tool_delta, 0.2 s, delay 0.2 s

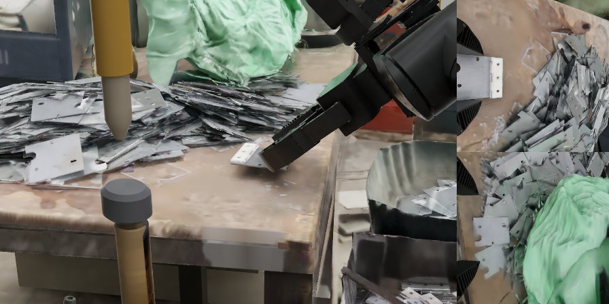R 165 279 1118, -61 76 21, 33 0 94, 76. L 48 360 877, -72 64 26, 34 0 94, 57. Camera 387, -1 38 93, 100 2 0

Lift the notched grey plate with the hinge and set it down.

R500500500500500500501 L520469472502501498486
